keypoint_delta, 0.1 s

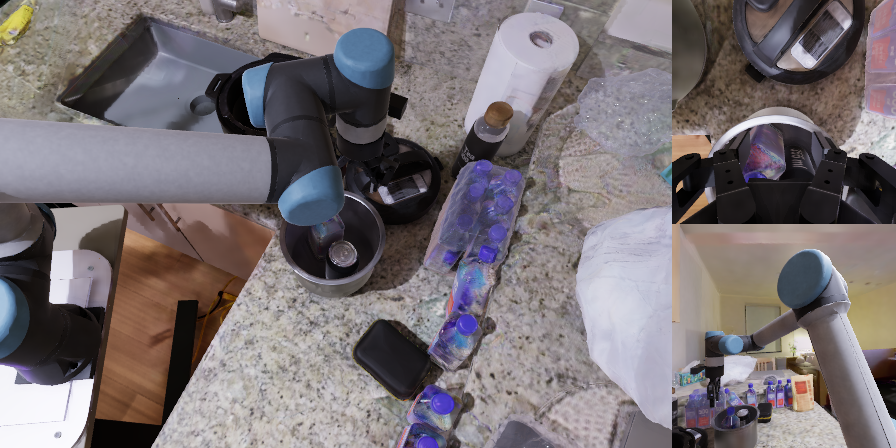R 40 666 434, 1 100 2, 90 0 -44, 55. Camera 878, 0 89 45, 100 0 0

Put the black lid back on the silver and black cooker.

R534522535505498521494501487
